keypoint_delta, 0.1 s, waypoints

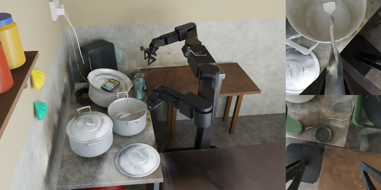R 37 1058 2050, -40 91 -12, -27 0 96, 100. L 51 1026 1360, -26 92 30, 68 -5 73, 28. Camera 1268, 0 56 83, 100 0 0

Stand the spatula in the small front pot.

R499500500504500497502500505 L496521502479501478517498519
